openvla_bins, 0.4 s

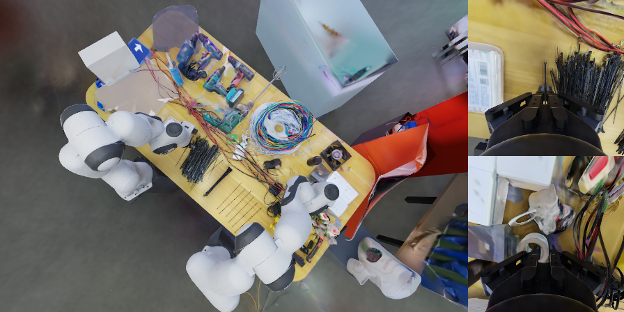R 396 196 1357, -1 15 99, -53 84 -13, 17. L -260 -62 1408, -1 16 99, 88 48 -7, 2. Camera 1406, 1 -15 -99

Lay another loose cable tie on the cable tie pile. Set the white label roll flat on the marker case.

128 127 122 128 128 128 1 128 124 105 128 128 128 0
